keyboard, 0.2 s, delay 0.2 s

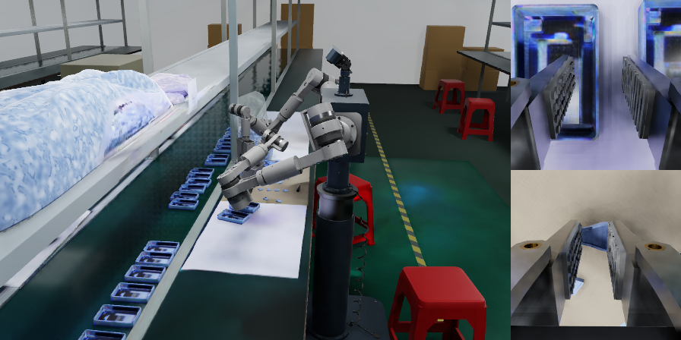R -41 786 1998, 0 100 0, -52 0 85, 17. L -66 780 1737, -34 93 17, 44 0 90, 32. Camera 831, 0 34 94, 100 0 0

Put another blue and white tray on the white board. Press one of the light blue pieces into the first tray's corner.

R> x1 L> a1 s1
